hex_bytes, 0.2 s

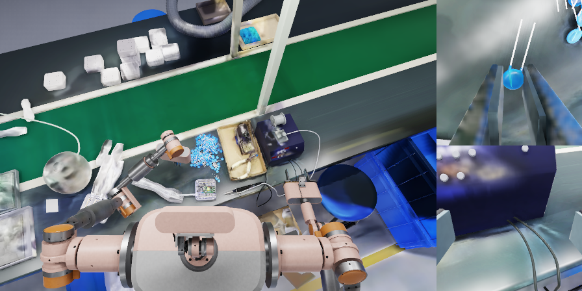R 369 1170 421, -2 35 94, 100 0 2, 78. L -184 1208 479, 1 100 1, 98 -1 -18, 12. Camera 1269, 1 90 43, 100 -1 0

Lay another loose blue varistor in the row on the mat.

8008008008008008000008446AF8038048074FAE9C
